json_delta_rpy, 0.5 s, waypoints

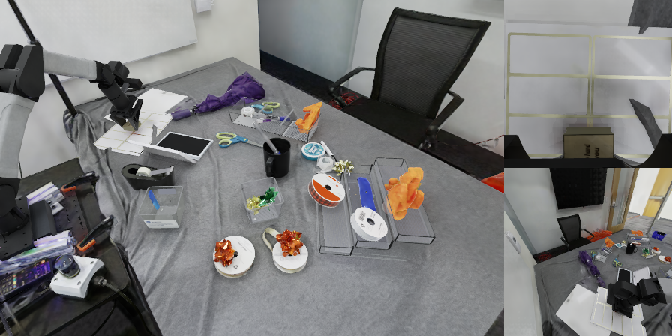R 385 316 29, 25 22 -94, 64 -77 0, 47. Camera 269 -727 623, 40 63 -67, 81 -58 -6

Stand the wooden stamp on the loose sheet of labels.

{"arm": {"position": {"x": -0.9, "y": -3.5, "z": -7.2}, "rotation": {"roll": -0.6, "pitch": 0.6, "yaw": -1.1}, "grip": 0.48}}
